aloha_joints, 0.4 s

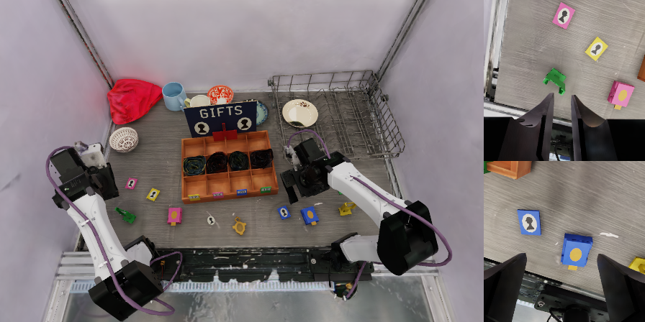R joints 25 75 50 -50 -2 4, 201 -194 95, 22 15 -96, 39 -92 -6, 79. L joints 34 53 55 -59 11 17, 184 406 194, 55 15 -82, 27 -96 0, 16. Camera -167 -5 978, 50 1 -87, -1 -100 -2
[0.597, 0.927, 0.967, -1.026, 0.191, 0.292, 0.19, 0.443, 1.307, 0.876, -0.876, -0.036, 0.074, 0.93]

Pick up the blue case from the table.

[0.597, 0.927, 0.967, -1.026, 0.191, 0.292, 0.19, 0.405, 1.235, 0.782, -0.916, 0.031, 0.142, 0.94]
